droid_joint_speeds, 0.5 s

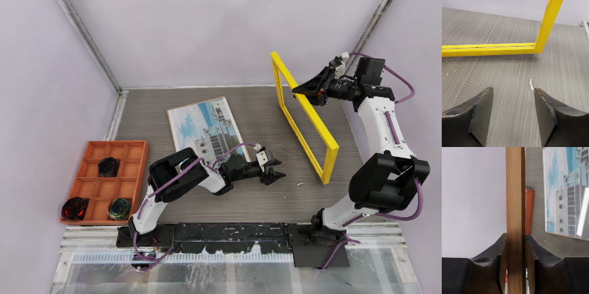R joints -13 93 86 -31 -64 41, 397 -225 323, 53 81 -26, 6 -34 -94, 19. L joints -60 125 54 71 20 -4, 223 -192 104, 18 -98 1, -98 -18 6, 49. Camera -115 14 859, 50 2 -87, 0 -100 -2

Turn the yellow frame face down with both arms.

[-0.07, -0.30, -0.35, -0.18, 0.30, -0.54, 0.98, 0.17, -0.41, -0.20, -0.52, -0.06, -0.17, 0.49]
